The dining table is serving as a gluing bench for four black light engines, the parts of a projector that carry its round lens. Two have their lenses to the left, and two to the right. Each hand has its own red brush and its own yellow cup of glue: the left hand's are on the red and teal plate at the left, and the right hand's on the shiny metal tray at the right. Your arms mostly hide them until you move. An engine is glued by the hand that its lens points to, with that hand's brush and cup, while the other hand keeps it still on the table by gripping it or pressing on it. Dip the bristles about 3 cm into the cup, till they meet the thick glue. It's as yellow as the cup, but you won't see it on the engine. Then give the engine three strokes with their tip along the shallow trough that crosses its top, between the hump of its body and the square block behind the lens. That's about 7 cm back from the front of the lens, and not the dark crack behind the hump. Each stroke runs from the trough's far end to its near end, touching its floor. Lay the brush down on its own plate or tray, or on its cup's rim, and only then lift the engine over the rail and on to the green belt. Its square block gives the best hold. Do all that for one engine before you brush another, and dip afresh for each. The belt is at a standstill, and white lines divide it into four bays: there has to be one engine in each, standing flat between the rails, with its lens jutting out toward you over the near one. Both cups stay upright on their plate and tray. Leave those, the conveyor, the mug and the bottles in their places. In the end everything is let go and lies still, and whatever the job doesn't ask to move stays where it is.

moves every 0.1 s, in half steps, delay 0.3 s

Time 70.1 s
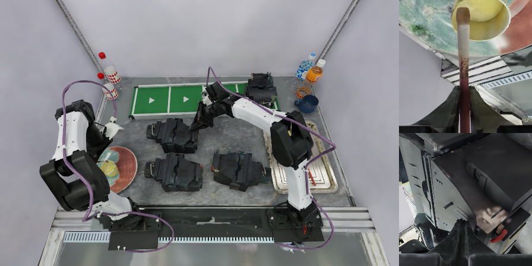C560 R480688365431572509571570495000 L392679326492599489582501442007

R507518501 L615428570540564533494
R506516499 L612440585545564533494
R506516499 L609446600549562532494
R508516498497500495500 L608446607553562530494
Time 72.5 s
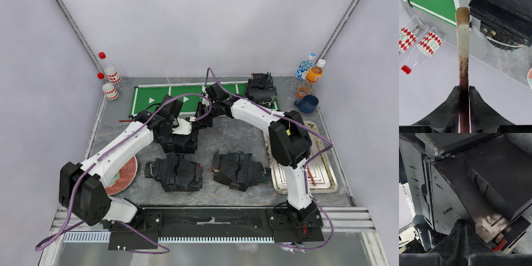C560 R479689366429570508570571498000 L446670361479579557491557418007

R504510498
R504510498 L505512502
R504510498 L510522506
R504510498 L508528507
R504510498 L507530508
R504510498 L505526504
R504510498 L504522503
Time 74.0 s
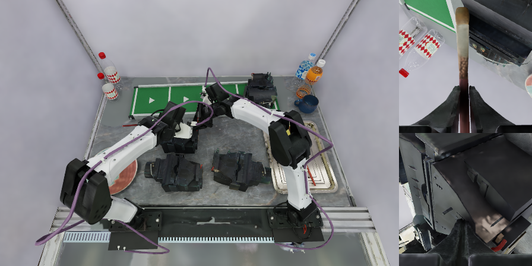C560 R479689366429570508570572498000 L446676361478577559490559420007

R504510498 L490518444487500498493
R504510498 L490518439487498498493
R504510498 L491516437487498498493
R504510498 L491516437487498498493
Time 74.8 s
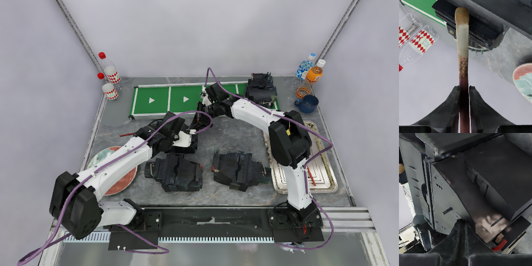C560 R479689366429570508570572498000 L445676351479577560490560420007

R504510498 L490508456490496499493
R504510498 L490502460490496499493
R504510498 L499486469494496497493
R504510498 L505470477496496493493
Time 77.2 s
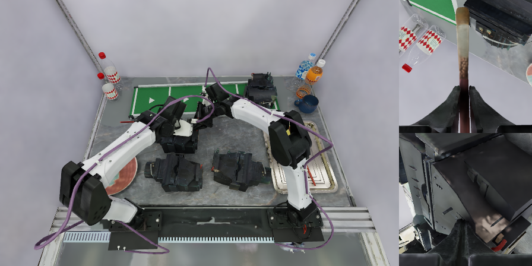C560 R479689366429570508570572498000 L447670360478579557490556418007

R504510498 L501502506
R504510498 L498502505
R504510498 L500502504
R504510498 L500500504
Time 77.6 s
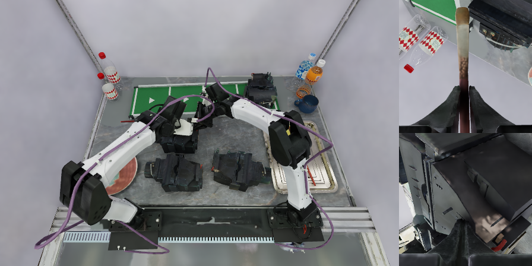C560 R479689366429570508570572498000 L447670360478579557490557418007

R504510498 L504498503
R504510498 L504496503
R506510499 L502494504
R504510498 L502494504
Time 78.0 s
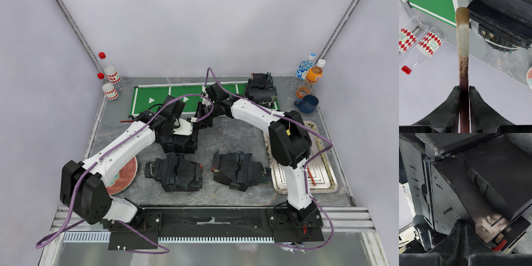C560 R479689366429570508570572498000 L447670361479580556491556418007

R504510498 L501494502
R504510498 L499500507
R504510498 L499506512
R504510498 L499514512
R504510498 L500520509
R504510498 L499524503
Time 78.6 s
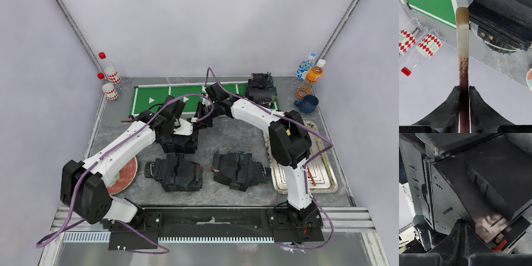C560 R479689366429570508570572498000 L447671361479580557491556418007

R504510498 L498528496
R504510498 L493538488
R504510498 L492542481495500503494
R504510498 L491538475495500503494
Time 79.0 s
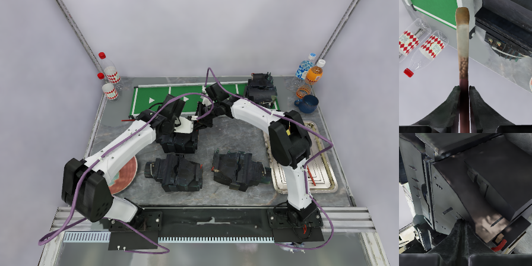C560 R479689366429570508570572498000 L448671363480579558492558419007

R504510498 L491530471
R504510498 L491520466
R504510498 L491514459
R504510498 L491514450495500503493
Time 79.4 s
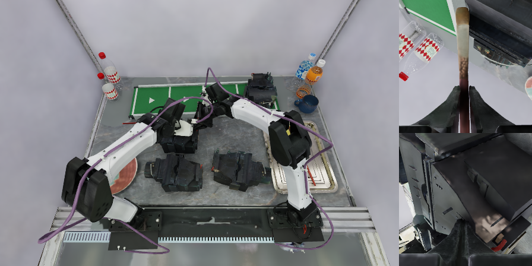C560 R479689366429570508570572498000 L447676362479580557491556418007

R504510498 L491514446495500503493
R504510498 L489514442495498503493
R504510498 L486514437495498503493
R506510499 L485514435493498504493
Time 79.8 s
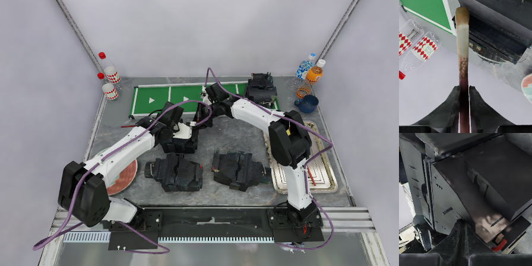C560 R479689366429570508570572498000 L446676359480579558491557419007

R506510499 L483514434494496506493
R504510498 L482512437494496506493
R503510496 L480512438496494505493
R503510496 L480512442496494505493
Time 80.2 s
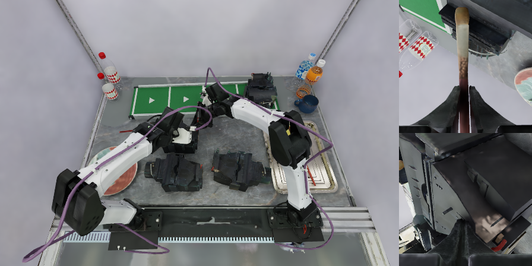C560 R479689366429570508570572498000 L446676353482579558491558419007

R504510498 L479510445496494505493
R504510498 L481506453497494506494
R504510498 L482502458497494506494
R504510500 L488488465500496504494
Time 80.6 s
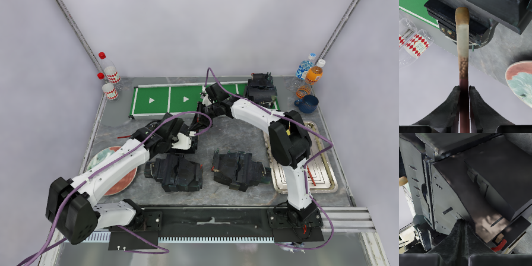C560 R479689366429570508570572498000 L446675348482579558491558419007

R504510498 L494474472502496504494
R504510498 L497464479
R504510498 L499456485
R504510498 L498452492503494501494
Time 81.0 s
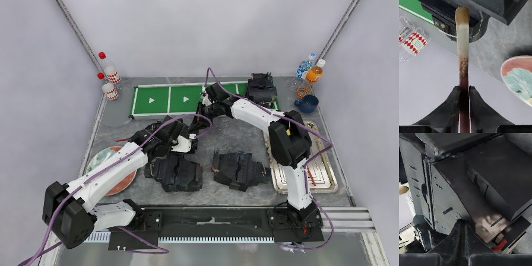C560 R479689366429570508570572498000 L446674345482580558491557419007

R504510500 L494458494
R504510498 L494462501498496505494
R505510497 L495468507498498505494
R504510498 L494474519498498505494
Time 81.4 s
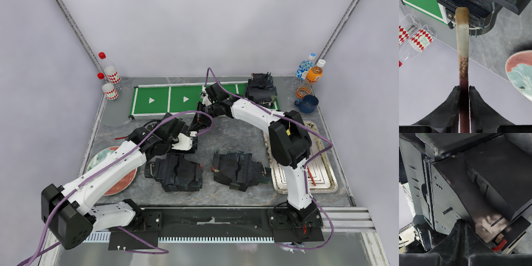C560 R479689366429570508570572498000 L448667346484578560492560420007

R504510498 L489476531
R504510498 L485490544497498506494
R504510498 L488502550495500507494
R504510498 L494520549494502506494
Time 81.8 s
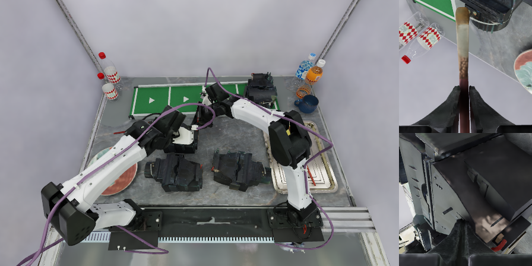C560 R479689366429570508570572498000 L449662350484577561493561421007

R504510498 L501524547496504505494
R504510498 L504528541
R504510498 L505528534498504501494
R504510498 L506524524
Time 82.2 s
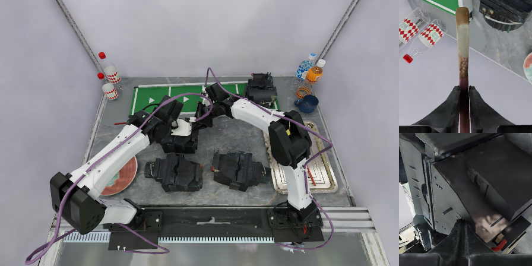C560 R479689366429570508570572498000 L446664357480579558493557418007

R504510498 L505524513
R505510497 L503518505
R504510498 L499514498
R504510498 L497516495
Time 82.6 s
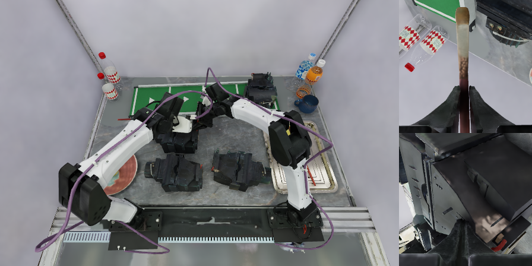C560 R479689366429570508570572498000 L447667362480579558492557418007

R504510498 L494516494
R505510497 L494516494
R504510498 L495518491
R504510498 L496516493
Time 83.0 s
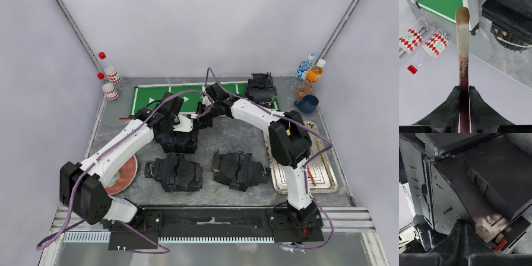C560 R479689366429570508570572498000 L448667362481579559492558419007

R504510498 L496512493
R504510498 L498504496
R504510498 L499500498
R505510497
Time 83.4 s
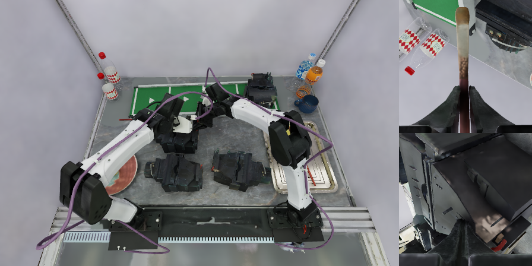C560 R479689366429570508570572498000 L447669362481580557491557418007

R506510499
R504510498
R504510498
R503510496
R504510498
R504510498 L501508502
R504510498 L500518504
R504510498 L500524504
R504510498 L500526504
R505510497 L500522504
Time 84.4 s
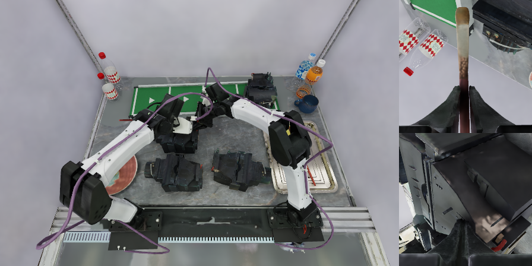C560 R479689366429570508570572498000 L447670362481580557491557418007

R506510499 L502522504501498502494
R506510499 L500524500
R504510498 L499524494499498503494
R503510496 L495524487
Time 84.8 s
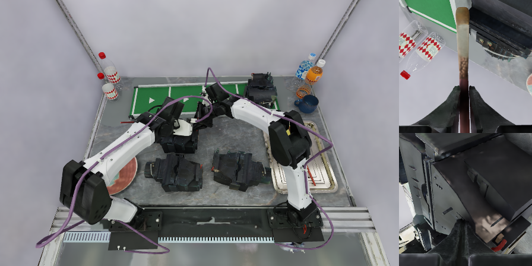C560 R479689366429570508570572498000 L447674361481580557491556418007

R504510498 L495520482
R504510498 L496514475
R504510498 L495514466
R504510498 L493514458493498504493
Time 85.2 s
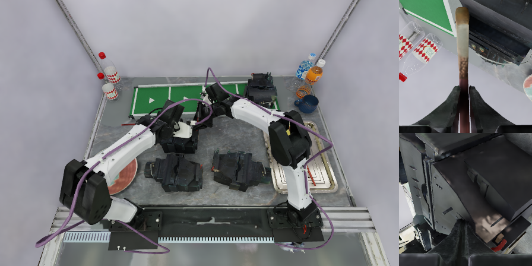C560 R479689366429570508570572498000 L446676361480579558491557419007

R504510498 L492512452493498504493
R504510498 L492512447491498505493
R504510498 L492512443491496505493
R504510498 L489512442491496505493
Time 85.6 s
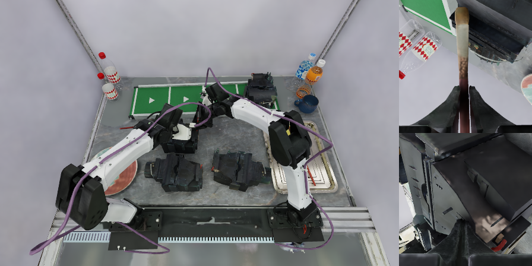C560 R479689366429570508570572498000 L445676358481578559491558419007

R506510499 L489512442493496504493
R504510498 L487510443493496504493
R504510498 L487510443493496504493
R504510498 L488508449493496504493
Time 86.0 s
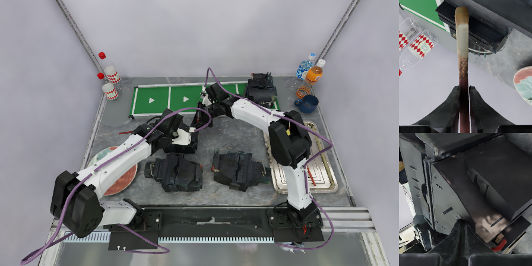C560 R479689366429570508570572498000 L445676353481578559491559419007

R505510497 L489508454494496506493
R505510497 L491506462496496505493
R504510498 L492504468496496505493
R504510498 L490504473496496505493
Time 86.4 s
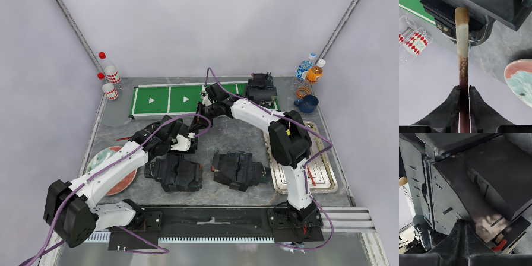C560 R479689366429570508570572498000 L445676347482579559491558419007

R504510498 L491504480496496505493
R504510498 L490506482497496504493
R504510498 L492506486497496504493
R504510498 L492506486497496504493
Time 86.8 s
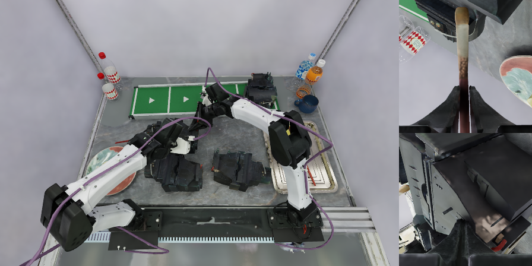C560 R479689366429570508570572498000 L445676345482579559490558419007

R504510498 L493504488497496504493
R504510498 L493504488497496504493
R504510498 L493504490
R504510498 L493504492
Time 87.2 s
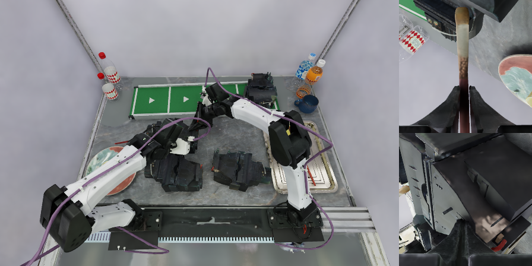C560 R479689366429570508570572498000 L445676344481579559491558419007

R505510497 L495504496
R505510497 L498504496
R504510498
R504510498
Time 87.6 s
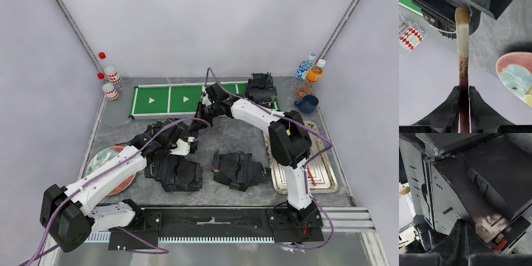C560 R479689366429570508570572498000 L444676343480579558492558419007

R505510497
R506510499 L504480503
R504510498 L507456505501500497493
R504510498 L507436505
R504508498 L514418508506500494493
R499498503499500498500 L516426509507498492493
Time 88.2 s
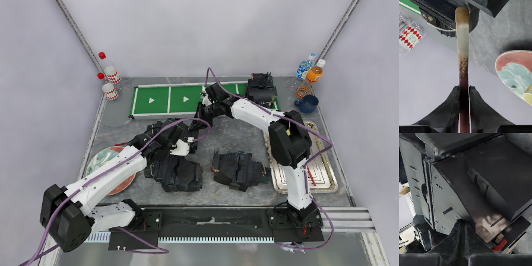C560 R479689366429570508570572498000 L443676342478580556491556418007

R495486507503500501500 L515440508503498494494
R495480507 L502468504505488484494
R497474506 L491486505509478475494
R498456505 L470510498519460456494
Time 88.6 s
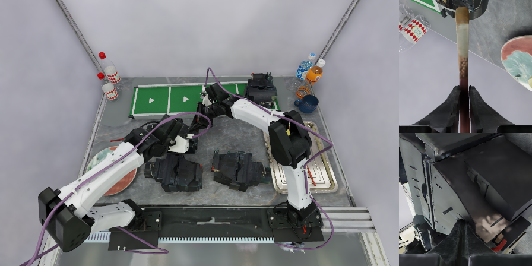C560 R479689366429570508570571498000 L444667342479580557492556418007

R498438505 L448524492528446439494
R506428503501502497500 L435538490537434425494
R512418501503502496500 L442538497546430418494
R539418497510504493500 L457538512553428412494
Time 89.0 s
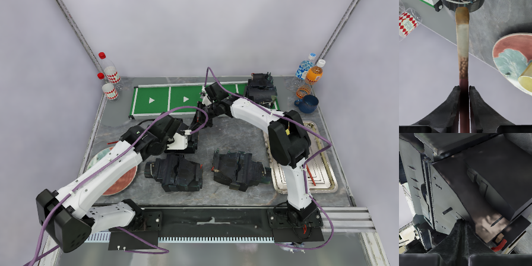C560 R480689366430571506571570497000 L439669339479581555510558419007

R565416494518506490500 L465538524555430413494
R612420492534508486514 L470530532559430411494
R655422489550510482508 L472520540561430412494
R677424495562510484522 L474508548565430415494
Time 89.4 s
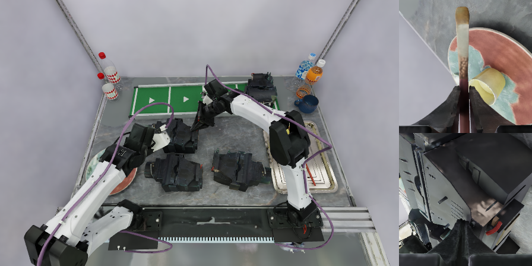C560 R483688364435576505576565496000 L426680333481578560557558442007

R665410511575508491513 L472500554566430416494
R651404523584504495523 L471494556566432421494
R646406530589502497512 L466490559564432424494
R643412534591500496508 L470490557560442438494
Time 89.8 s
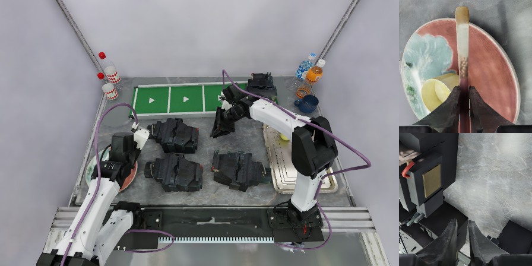C560 R512690356452586515587549499022 L418689332481572567591539484007

R643416534592500493500 L472490558554452448494
R641416537594500492500 L484496554544470467494
R640416536595498491500 L491498550536484478494
R642414539599496490500 L496494548531494490494
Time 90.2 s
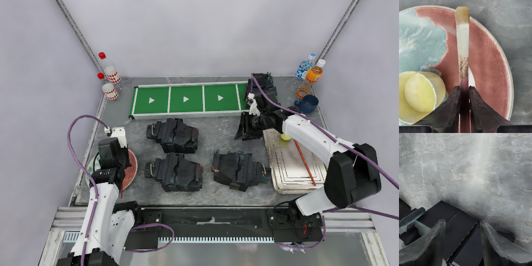C560 R538689352460583538591539510033 L412695333475565572596510524007

R639412538601494489500 L496490543527498495494
R639404538603492485500 L496476543524500498494
R641398537604492478500 L493468542525502500494
R633396535595494474500 L493460542523502501494
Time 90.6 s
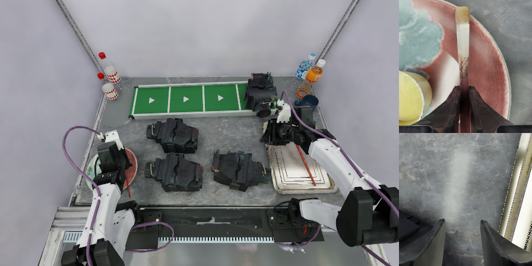C560 R565689351470572562595527514033 L411701334475565572595501533007

R623396533586496469500 L494462540523502501494
R579400532570490473500 L494464535522502502494
R544406531558488477500 L494464535522502502494
R510412531547484481500 L495466532519502501494
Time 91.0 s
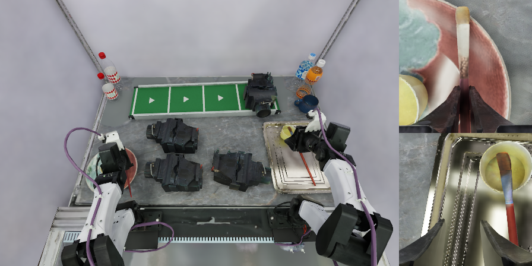C560 R590689350482554582598515511033 L411701335475564573594500533007

R497420529539484488500 L495472525514502501494
R494424526534488491500 L497478520510500501494
R495426525532490492500 L498482513508500502494
R497428524530492493500 L499486510
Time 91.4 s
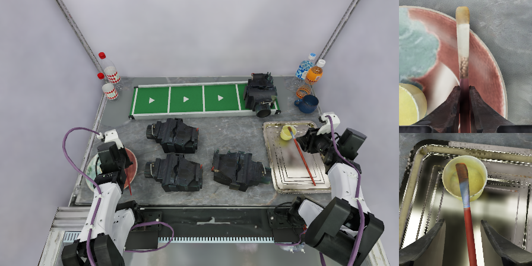C560 R596686351484546587599507514033 L411699338475560576595498532007

R497428524530492493500 L498488505
R498432522528494494500 L499492503
R501440518524496494500 L499494503
R503454514518498495500 L499494503
